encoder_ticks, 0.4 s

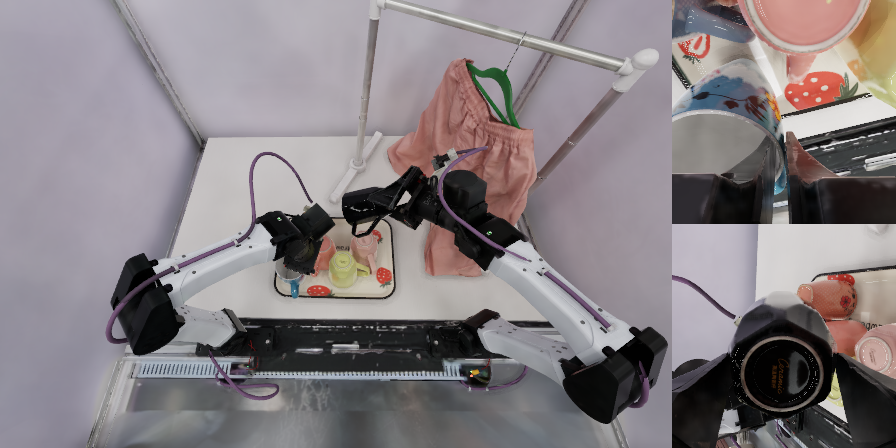R joints 29 60 50 -12 -13 59, 271 -74 275, 67 64 -37, 6 -54 -84, 78. L joints -49 81 59 -56 -9 -30, 169 121 114, 25 -7 -97, -32 -95 -1, 6. Camera -112 16 856, 49 3 -87, 1 -100 -3
2373,2733,2622,1908,1897,2718,78,1489,2966,2718,1416,1950,1711,6

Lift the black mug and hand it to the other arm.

2373,2733,2622,1908,1893,2718,37,1484,2976,2685,1433,1942,1701,0
